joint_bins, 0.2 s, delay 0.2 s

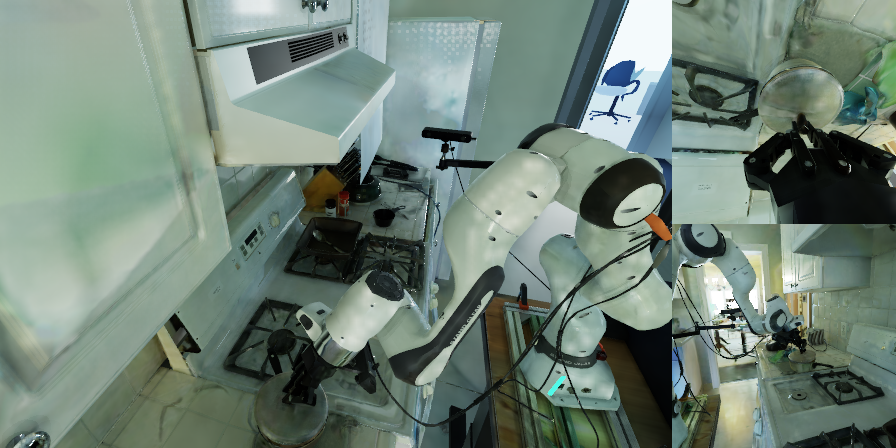R joints 39 20 -12 -128 -11 180 21, 596 320 120, 50 21 -84, -35 94 3, 21. Camera 392 683 803, 23 -81 -54, -96 -27 0

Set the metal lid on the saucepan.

129 126 127 125 128 128 128 0
